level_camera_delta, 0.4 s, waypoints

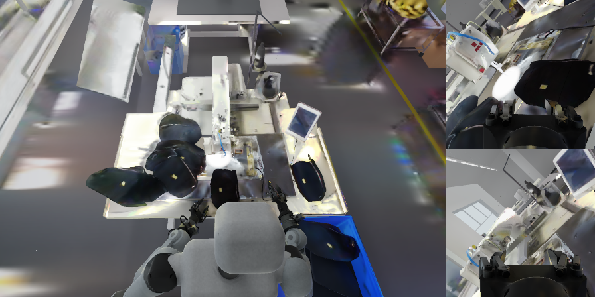R 274 1216 517, -23 13 96, 68 73 6, 74. L -91 1305 440, 37 46 81, 50 63 -59, 52. Camera 1441, 1 86 52, 100 -1 0

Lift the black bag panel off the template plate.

R470485503496508534491 L539514486501526531486
